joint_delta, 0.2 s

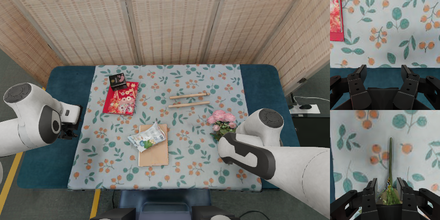R joints 4 -2 -19 -160 -4 158 124, 362 -341 78, -2 -1 -100, -1 100 -1, 34. L joints 17 -4 -1 -146 1 144 64, 440 368 161, 3 2 -100, -100 8 -3, 60. Camera 194 -26 878, 41 0 -91, -3 -100 -1

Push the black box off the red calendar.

R505377488504456386423501 L474672478689507463513501
